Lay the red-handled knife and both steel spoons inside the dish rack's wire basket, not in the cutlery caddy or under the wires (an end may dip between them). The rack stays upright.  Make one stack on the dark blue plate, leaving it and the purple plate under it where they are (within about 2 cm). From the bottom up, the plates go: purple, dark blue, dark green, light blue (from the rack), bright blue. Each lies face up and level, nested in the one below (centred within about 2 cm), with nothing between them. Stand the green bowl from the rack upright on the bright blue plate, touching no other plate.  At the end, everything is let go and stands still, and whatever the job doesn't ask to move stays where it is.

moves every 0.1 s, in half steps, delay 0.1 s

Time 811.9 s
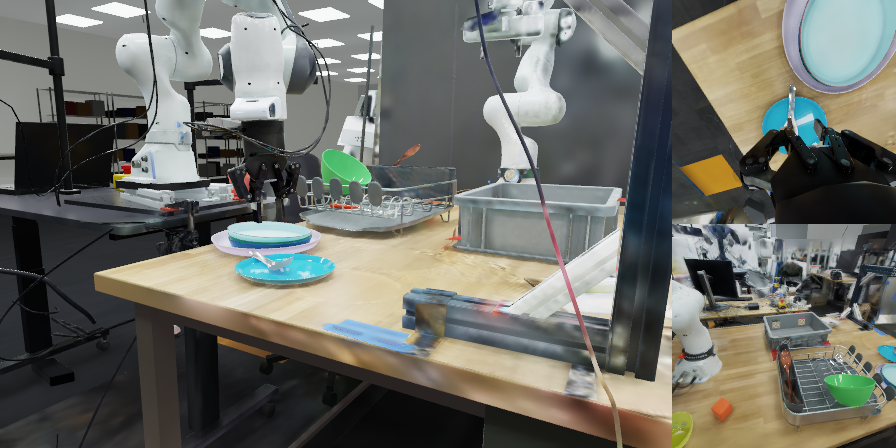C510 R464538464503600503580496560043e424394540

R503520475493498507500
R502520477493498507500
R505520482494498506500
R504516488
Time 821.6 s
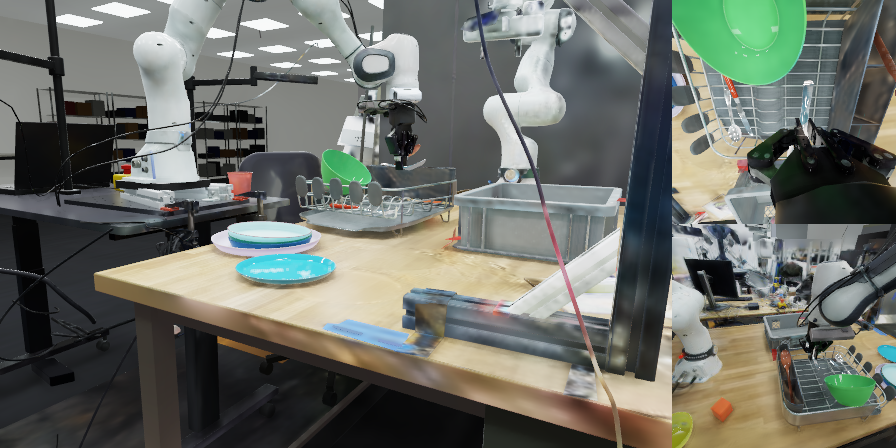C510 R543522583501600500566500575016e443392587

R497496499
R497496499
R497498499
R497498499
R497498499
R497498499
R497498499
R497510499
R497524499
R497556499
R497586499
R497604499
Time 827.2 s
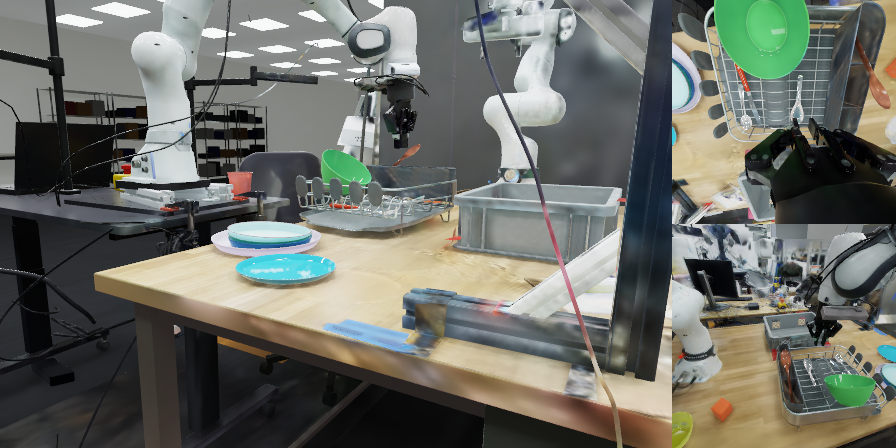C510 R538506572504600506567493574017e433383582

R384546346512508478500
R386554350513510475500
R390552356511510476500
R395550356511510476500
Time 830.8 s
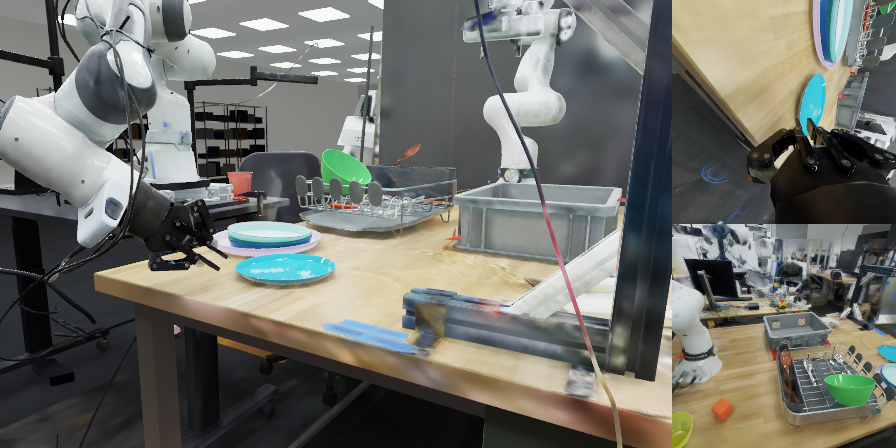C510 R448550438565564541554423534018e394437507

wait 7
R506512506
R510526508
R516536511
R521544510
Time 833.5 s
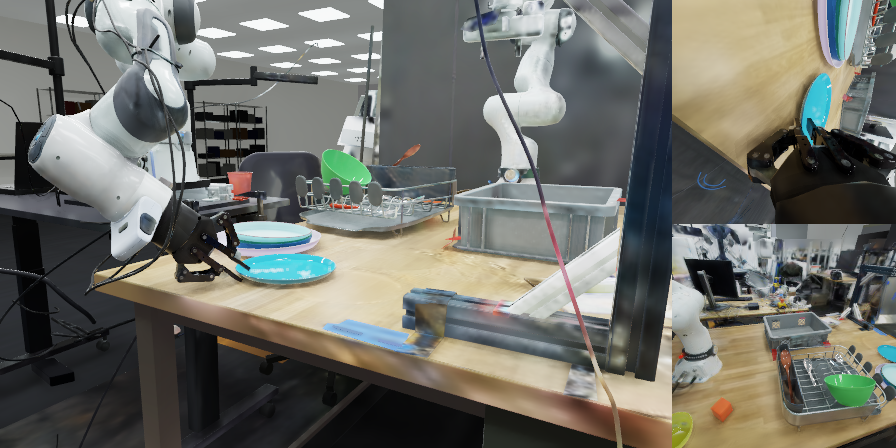C510 R456556443564564542555423533018e398438507

R504504502
R501504502
R500504500
R500504500
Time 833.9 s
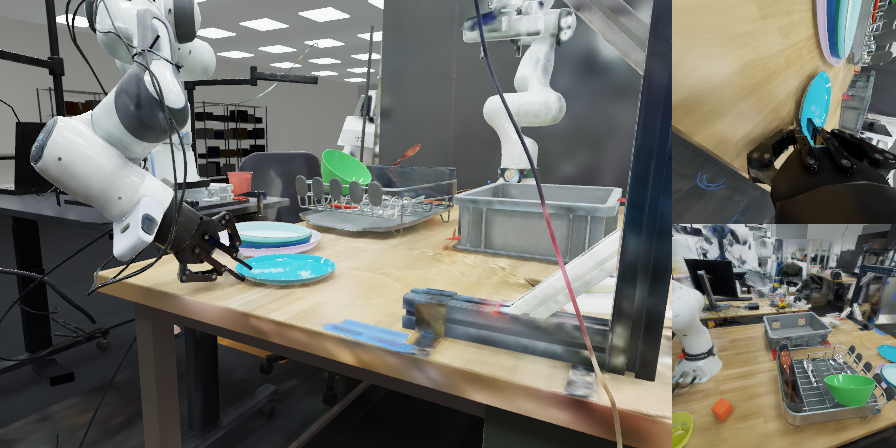C510 R457556444565564541555423533018e398437507

R500504500
R500504500
R500504500
hold
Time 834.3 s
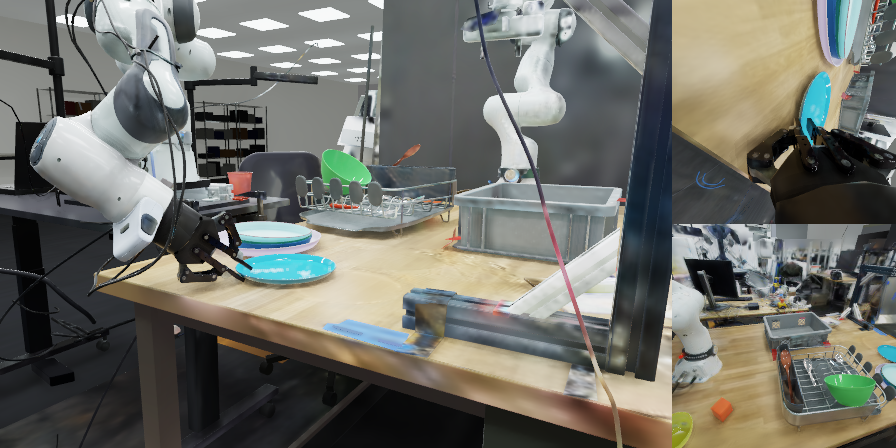C510 R457556444565564541554423533018e398437507

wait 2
R500504500498500501483
R500504500498500501483
R500502500500500500486
R501494497
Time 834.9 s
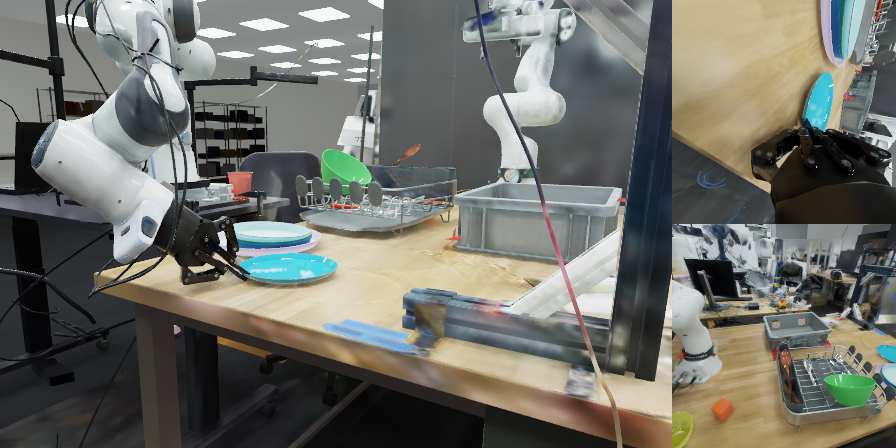C510 R457558444565564540555423533002e398437507

R500492496
R500492496
R500492496
R500492496
R500492496
R500492496
R499494498
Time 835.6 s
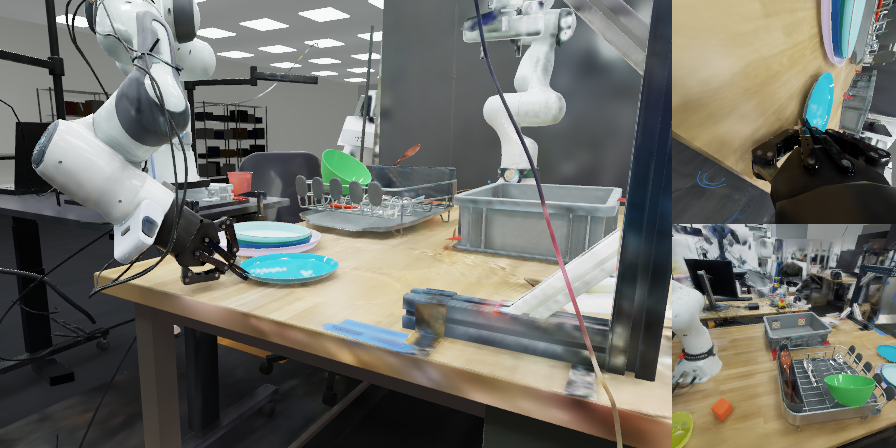C510 R457557444565564540555423534002e398437507

R498480501
R498468504
R495430518501498502498
R492394529501496502498
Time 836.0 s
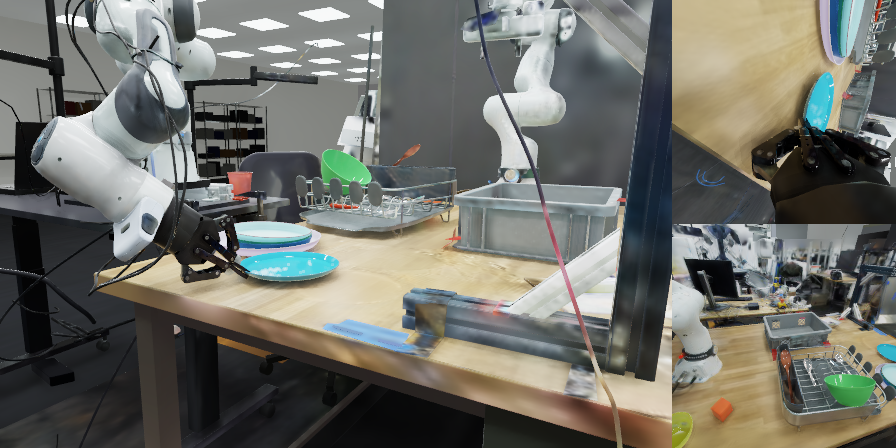C510 R457555443565564540554423535002e398434508

R481378567500492504498
R471374604502488506498
R457404648498484508498
R447438682498478511498
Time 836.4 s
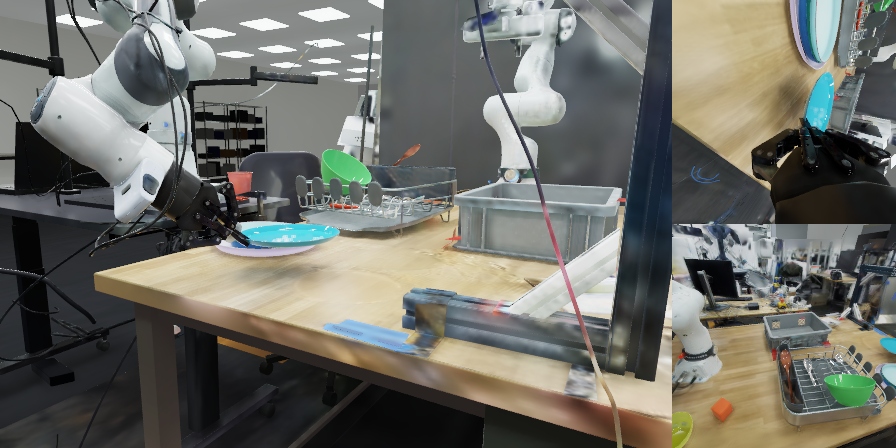C510 R457539449565564542552423536002e398421512

R441470703496476512498
R439492707492476514498
R442500696490478514498
R442500681490480514498
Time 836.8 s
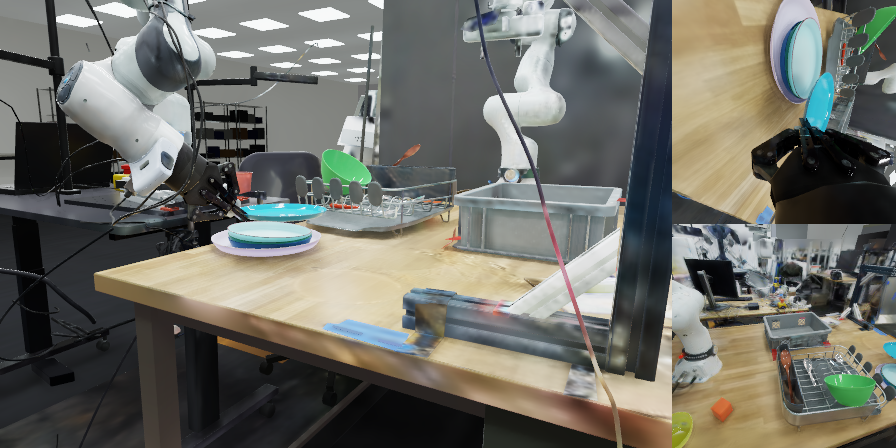C510 R452537474558565549550424542002e399404519

R451494643490484511498
R459490607490486511498
R468488565491490508498
R476488537493492507498
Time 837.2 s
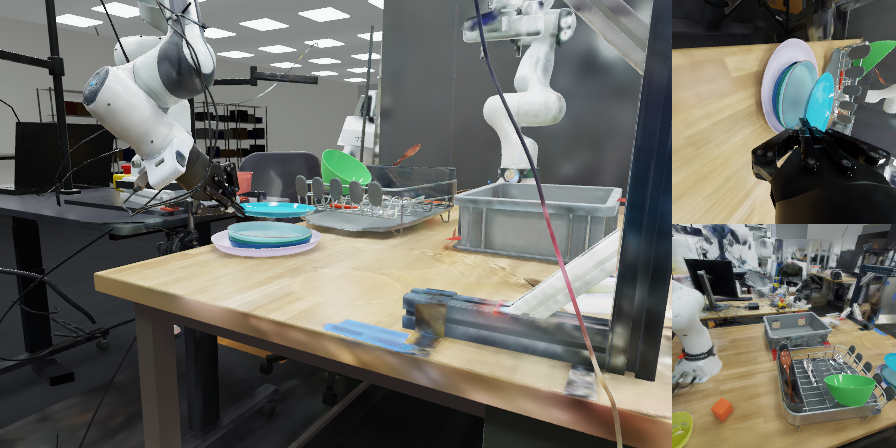C510 R447537491553567551550426546002e399396525

R481492519492494505498
R483496511493496504498
R483498511494496506498
R485498510494496506498
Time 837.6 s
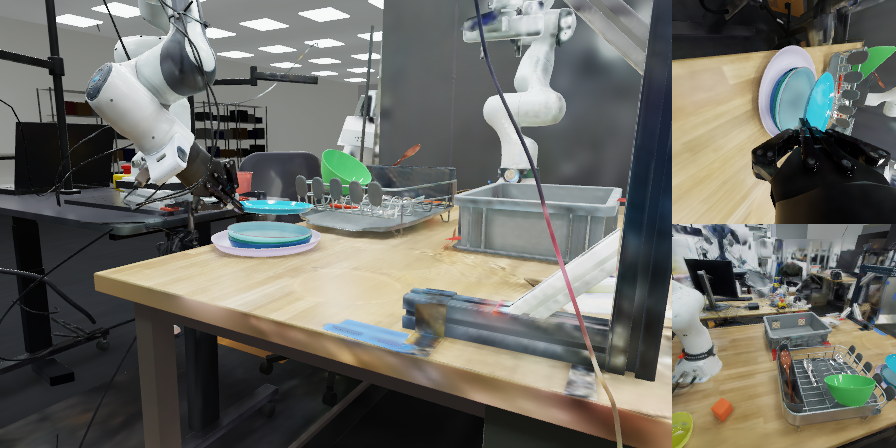C510 R447537493553568550550427547002e399393527

R486496509496496505498
R493494507
R496496505
hold
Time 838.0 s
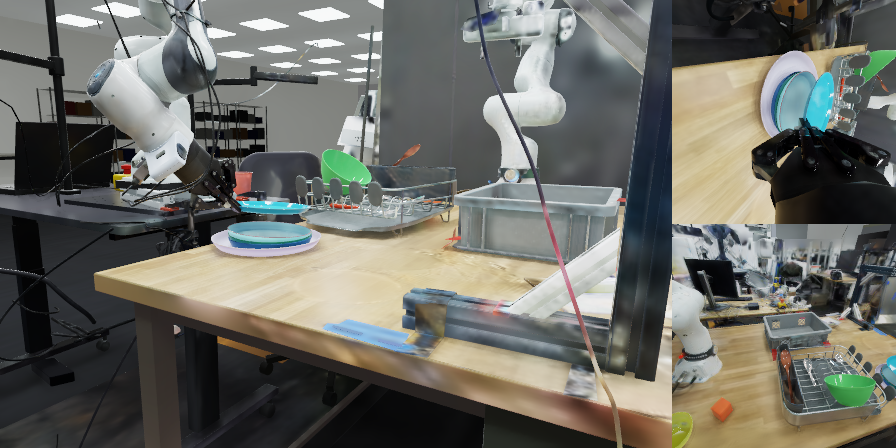C510 R445536494551570550550429549002e399392528

hold
R501504497
R501504497
R501504497
R501504497
R501504497
R502504496
R502504496
R502504496
R502516496
R502530496
R502538496
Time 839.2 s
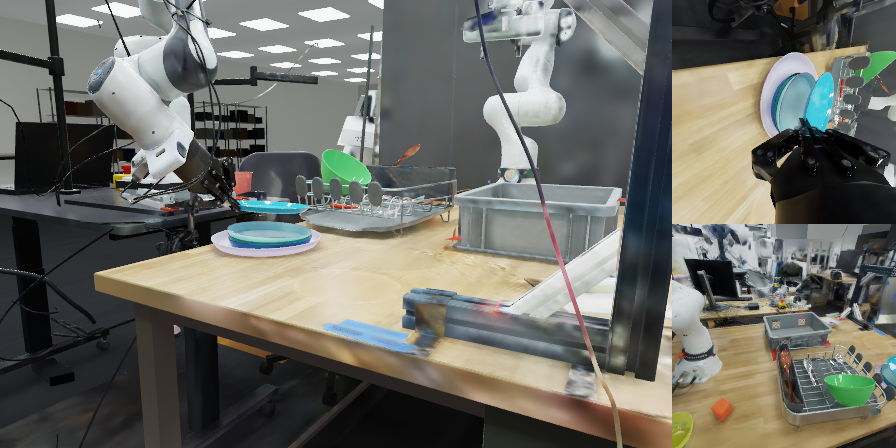C510 R445537494550570550551429549002e399392528

R502544496
R505544497
R508540495
R510534494
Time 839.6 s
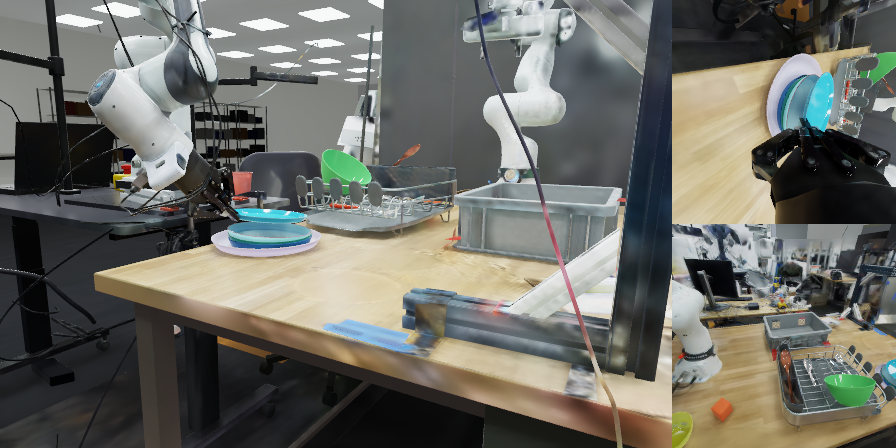C510 R443542495549571551551429549002e400395526

R512528493
R512522493
R514520491
R514514491
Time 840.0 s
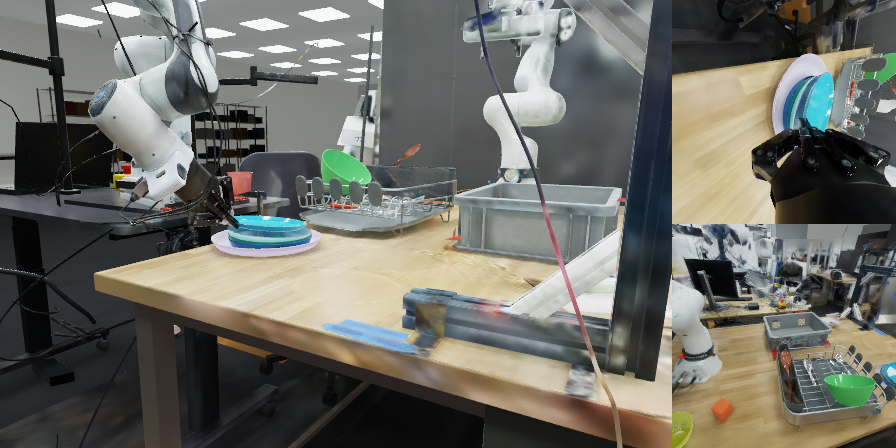C510 R443546495549571551551429549002e400398524

R515510493
R515506493
R515504493
R516502495498502497514
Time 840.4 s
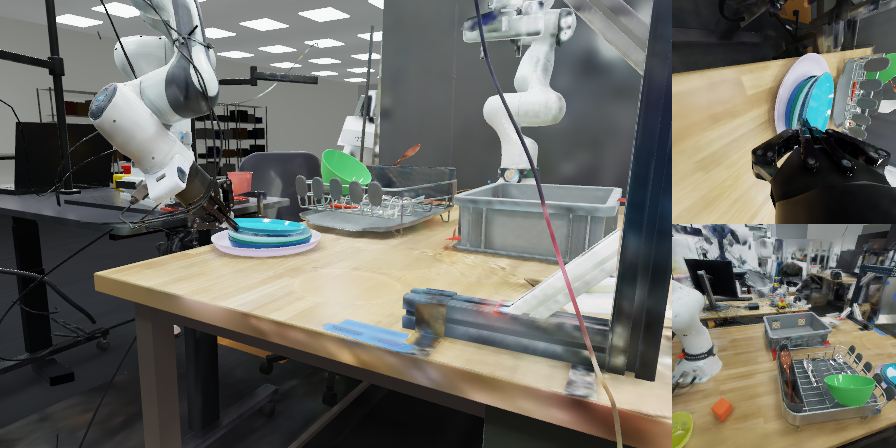C510 R443547494549571551551430549002e401399523

R514502496498502497512
R514502496498502497510
R510504496
R505502497
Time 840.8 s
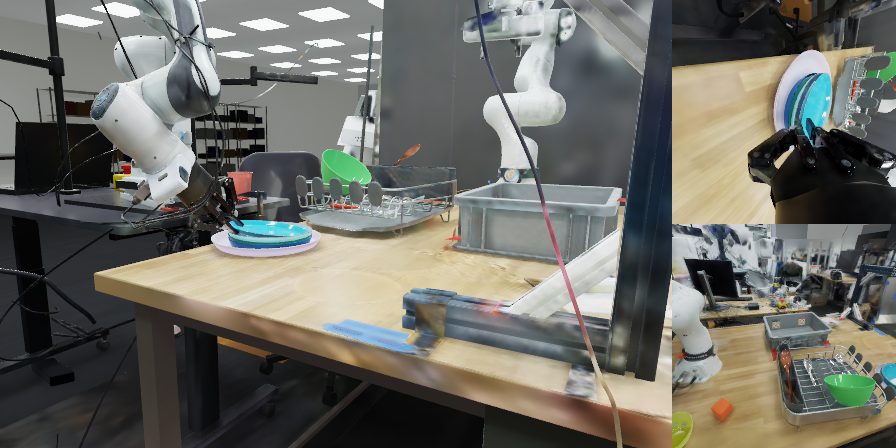C510 R445547494549571550550429550014e401399523

hold
hold
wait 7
R490488492
R483476485
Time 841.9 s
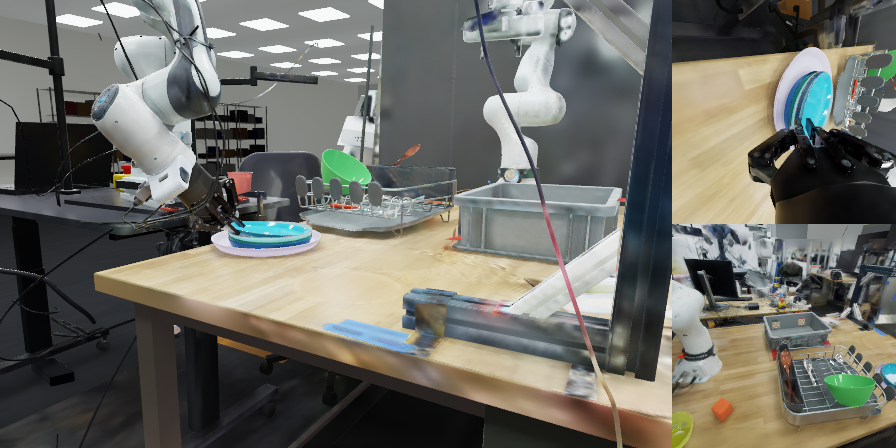C510 R445547494550571550550429550014e400399523

R473456477
R466438472
R473424491502498503500
R482416509503496505500
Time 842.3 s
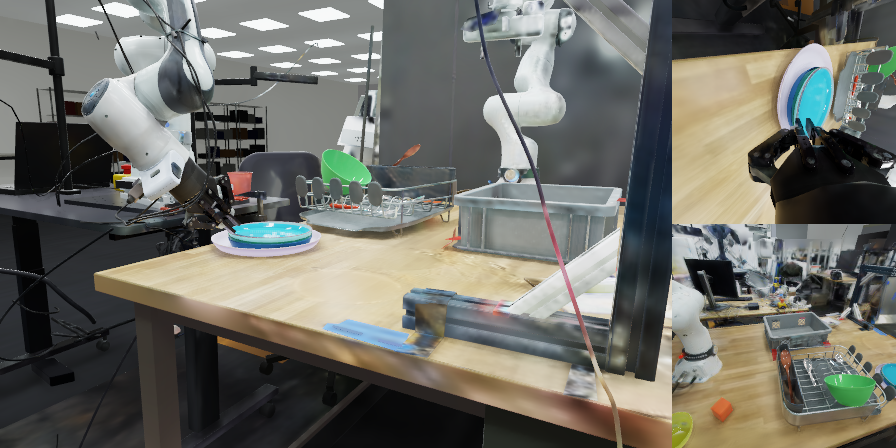C510 R443543488552571547550430550014e399397524

R512416556504496514526
R535418601504496521526
R560422644502494529523
R574426666497494537513
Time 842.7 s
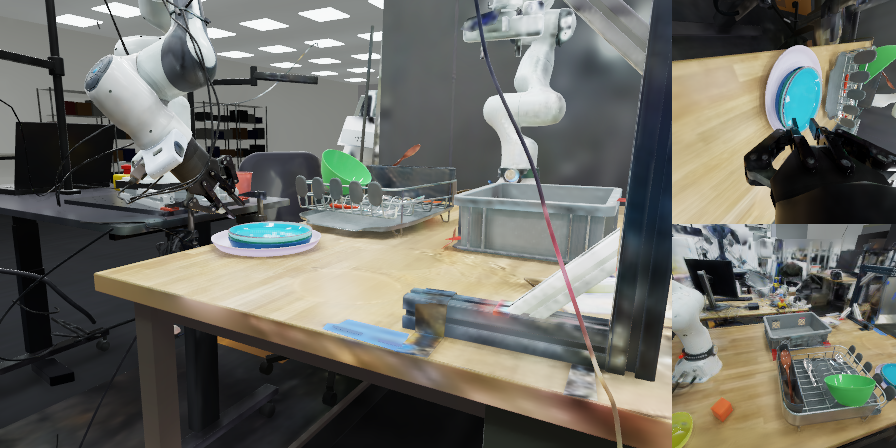C510 R448534494549573549553431550037e401390532

R581428676492494540500
R577428678491496541500
R571428675490498540500
R564430668489498538500
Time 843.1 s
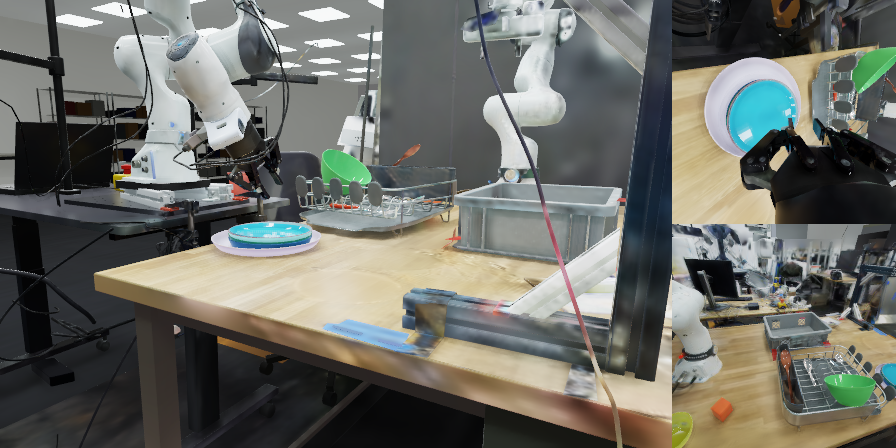C510 R465527519534581548562442553040e407379548

R561432660489498538500
R561434656489498538500
R563438652489498538500
R566440650489500538500
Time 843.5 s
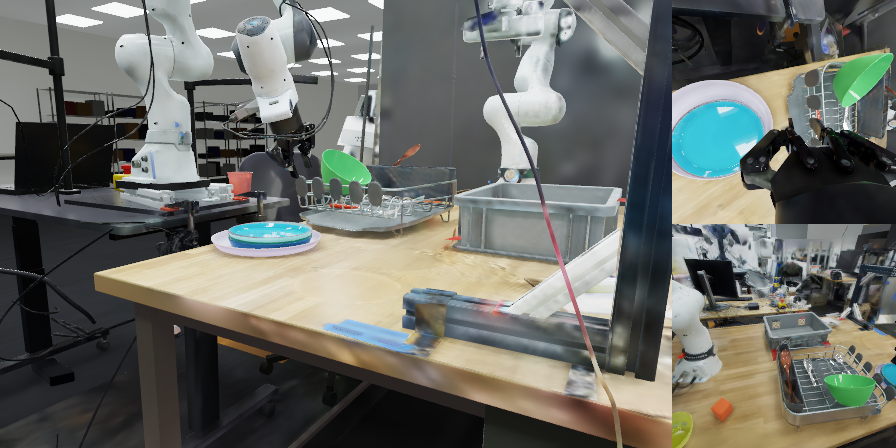C510 R479518543519587546569455556040e408373564

R563444640487500536500
R561448630488500534500
R547458596490500525500
R533468567492502521500
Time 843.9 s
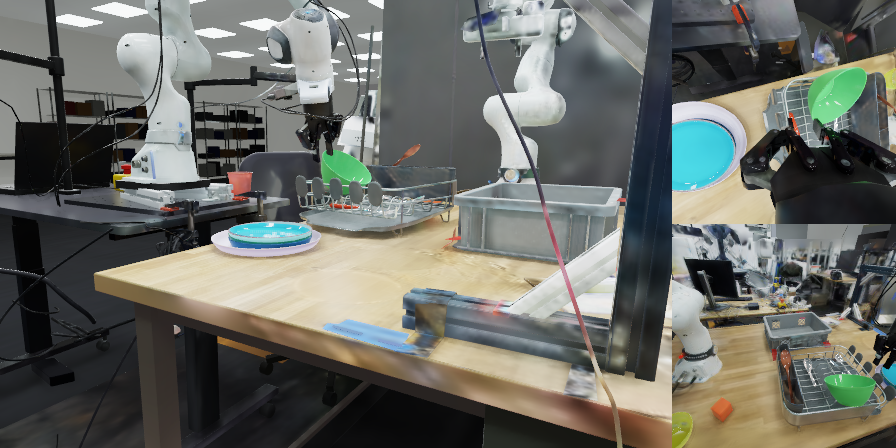C510 R491511565505591542574468559040e409371573

R509478532496502517500
R494486509499502513500
R486490500500500512500
R483494499499500510500
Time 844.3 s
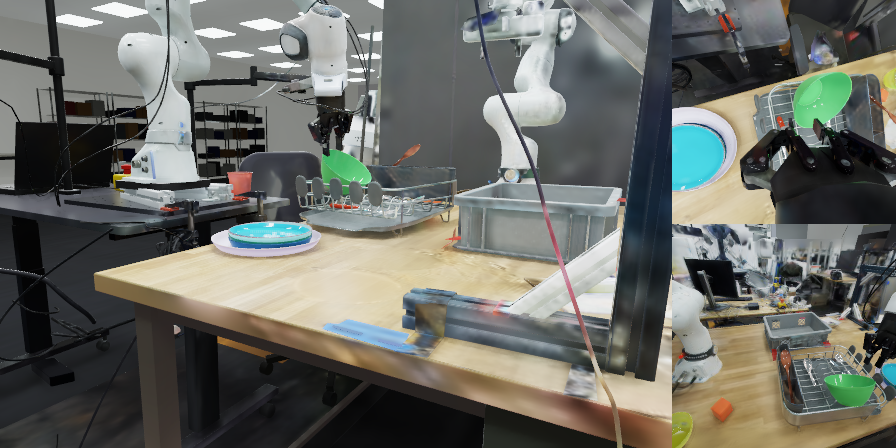C510 R495509569503591540576471559040e410370575

R482494497499500510500
R483494499499500510500
R486494497500500507500
R492494498
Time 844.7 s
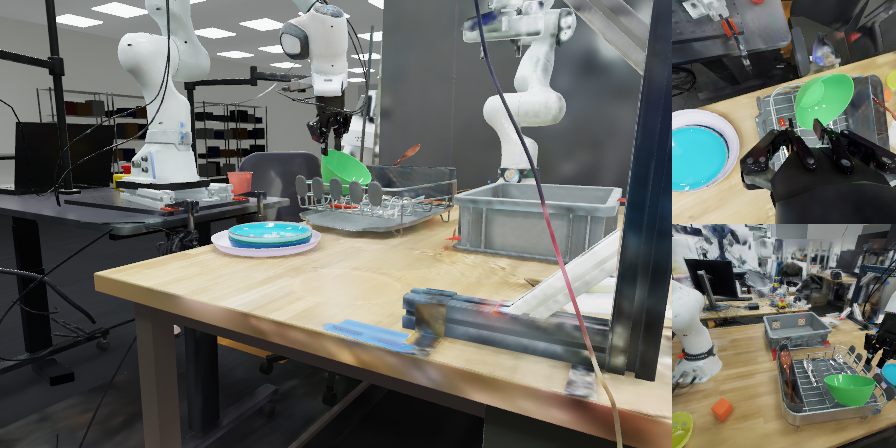C510 R493509569500592540577474559040e410370575

R494494499
R498496501
R499496503
R499496503
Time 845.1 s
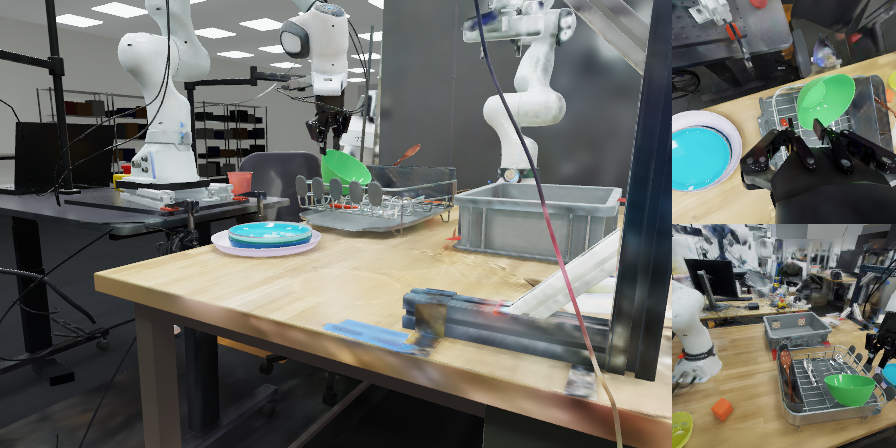C510 R493509569499591540577475558040e410370575

R499498503
hold
hold
hold
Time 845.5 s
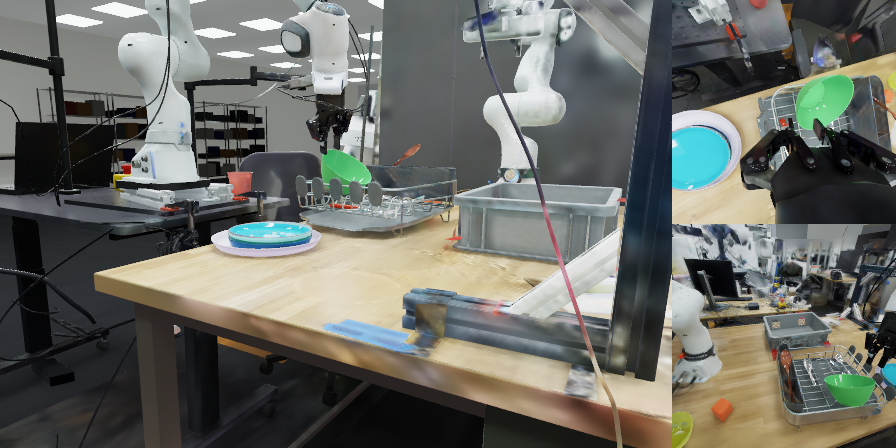C510 R493509569499592540577475559040e409370575

hold
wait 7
R499512506498500497500
R496524512
R497544521495500492500
